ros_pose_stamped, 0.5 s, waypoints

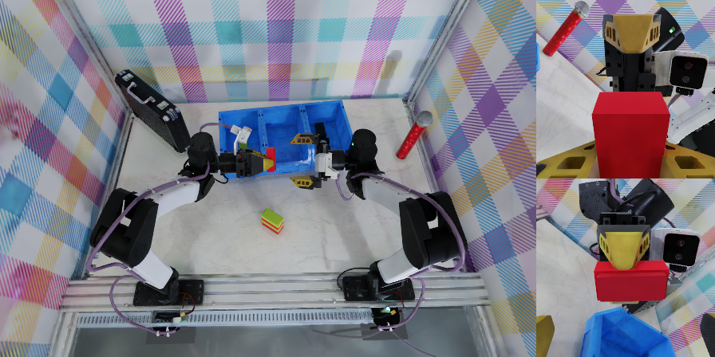R 296 -63 252, 1 100 -1, 72 -1 69, 94. L 295 2 249, 0 -100 -2, -68 -1 73, 31. Camera -156 3 957, 49 1 -87, -2 -100 -2
right_pose: {position: {x: 0.2957, y: -0.0629, z: 0.2521}, orientation: {x: -0.284, y: -0.650, z: -0.650, w: 0.274}}
right_gripper: {position: 0.0935}
left_pose: {position: {x: 0.2951, y: 0.0025, z: 0.2491}, orientation: {x: 0.664, y: -0.261, z: 0.258, w: 0.652}}
left_gripper: {position: 0.0310}

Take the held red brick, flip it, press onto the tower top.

right_pose: {position: {x: 0.2989, y: -0.0056, z: 0.2570}, orientation: {x: -0.272, y: -0.650, z: -0.648, w: 0.290}}
left_pose: {position: {x: 0.2951, y: 0.0032, z: 0.2522}, orientation: {x: 0.661, y: -0.263, z: 0.262, w: 0.652}}
left_gripper: {position: 0.0000}
